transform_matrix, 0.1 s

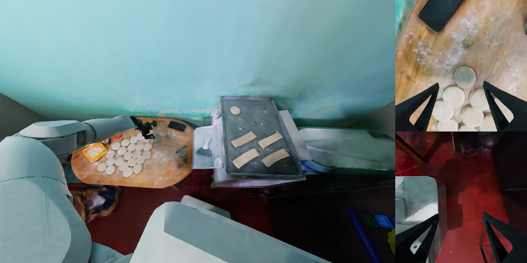R 43 -382 -237, 35 0 -94, 0 -100 0, 89. L 493 599 82, 24 -25 -94, -75 -67 -1, 89. Base. Head 18 58. Camera 141 73 925, 50 18 -85, 33 -94 -1
right matrix: 0.937 -0.005 0.349 0.043 -0.004 -1.000 -0.002 -0.382 0.349 0.000 -0.937 -0.237; gripper: 0.089
left matrix: 0.622 -0.746 0.240 0.493 -0.701 -0.666 -0.255 0.599 0.350 -0.010 -0.937 0.082; gripper: 0.089
base: 0.000 0.000 0.000
head: 0.314 1.017

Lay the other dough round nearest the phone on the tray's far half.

right matrix: 0.937 -0.004 0.348 0.043 -0.004 -1.000 -0.001 -0.381 0.348 0.000 -0.937 -0.238
left matrix: 0.624 -0.746 0.233 0.487 -0.701 -0.666 -0.255 0.599 0.345 -0.004 -0.939 0.074; gripper: 0.090
head: 0.313 1.019
